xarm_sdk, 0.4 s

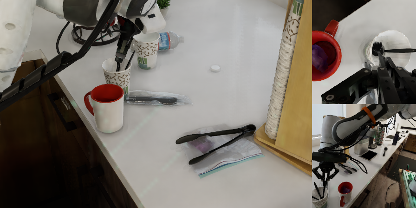R 604 323 159, -3 38 -92, 79 57 21, 8. Camera -66 -501 756, 57 58 -58, 71 -70 -1
arm.set_servo_cartesian([604.4, 322.6, 158.6, 167.2, -18.7, 130.1])
arm.set_gripper_position(74)

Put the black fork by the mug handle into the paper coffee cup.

arm.set_servo_cartesian([610.5, 329.5, 152.8, 167.1, -17.8, 130.4])
arm.set_gripper_position(0)
